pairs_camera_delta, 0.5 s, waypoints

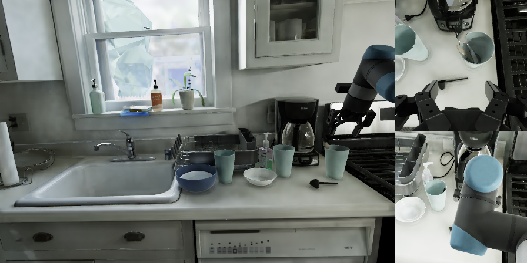R 523 4 839, 2 79 61, 100 3 -6, 71. Camera 426, -5 -98 -22

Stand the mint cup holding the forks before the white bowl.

position x=+87 y=+28 z=+82 rotation rx=-5.2 ry=-1.1 rz=+2.6 grip=-24
